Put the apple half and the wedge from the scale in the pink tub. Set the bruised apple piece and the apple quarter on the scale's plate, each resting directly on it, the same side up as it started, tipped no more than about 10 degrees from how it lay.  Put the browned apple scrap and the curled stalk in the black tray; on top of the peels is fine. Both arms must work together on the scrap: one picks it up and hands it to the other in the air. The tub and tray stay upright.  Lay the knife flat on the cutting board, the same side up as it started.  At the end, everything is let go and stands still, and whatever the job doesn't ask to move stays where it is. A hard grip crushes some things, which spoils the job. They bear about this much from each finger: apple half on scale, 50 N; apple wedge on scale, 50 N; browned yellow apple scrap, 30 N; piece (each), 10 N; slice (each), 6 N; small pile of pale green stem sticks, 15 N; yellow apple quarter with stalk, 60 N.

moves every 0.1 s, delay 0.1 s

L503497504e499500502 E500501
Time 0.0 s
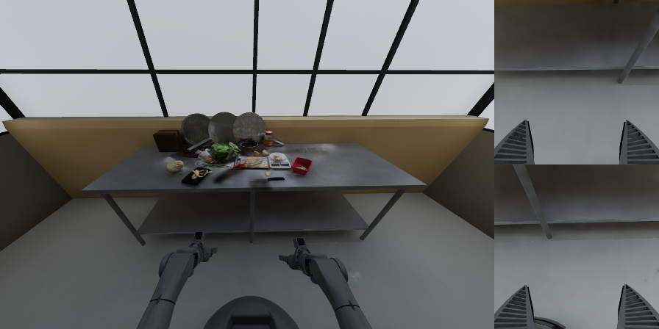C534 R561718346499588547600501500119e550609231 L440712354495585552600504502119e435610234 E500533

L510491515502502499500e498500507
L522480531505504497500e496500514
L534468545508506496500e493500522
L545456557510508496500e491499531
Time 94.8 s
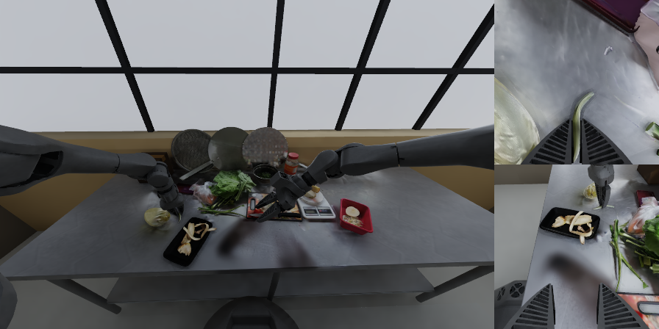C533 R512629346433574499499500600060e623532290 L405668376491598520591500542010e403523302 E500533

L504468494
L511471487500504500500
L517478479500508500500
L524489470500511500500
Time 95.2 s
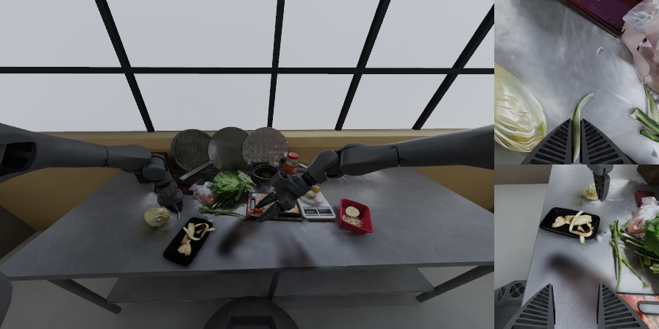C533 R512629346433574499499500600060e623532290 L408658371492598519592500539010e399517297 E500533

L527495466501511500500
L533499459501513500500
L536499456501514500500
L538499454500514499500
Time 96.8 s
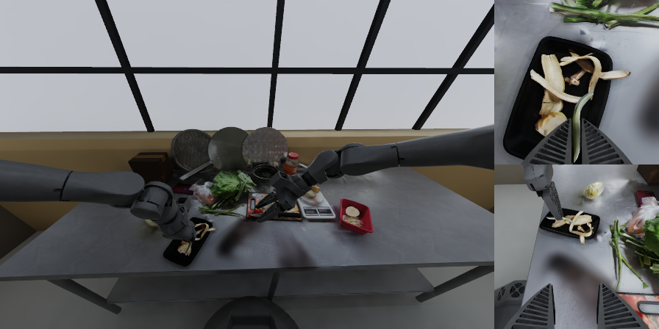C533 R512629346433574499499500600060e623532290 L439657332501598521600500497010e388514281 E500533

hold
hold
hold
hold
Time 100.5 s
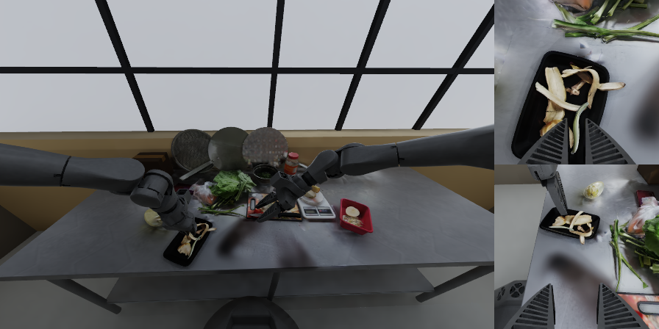C533 R512629346433574499499500600060e623532290 L439650337501598521600500497020e390508281 E500533

hold
hold
hold
hold
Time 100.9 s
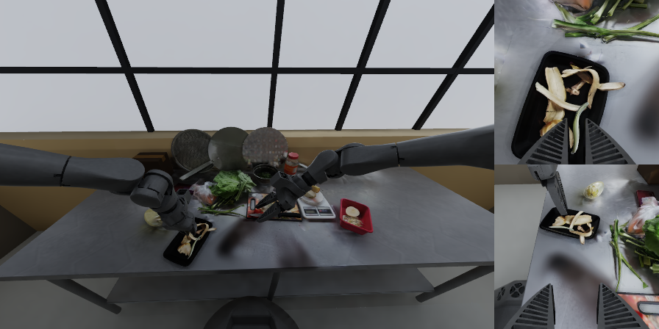C533 R512629346433574499499500600060e623532290 L439650337501598521600500497020e390508281 E500533

done
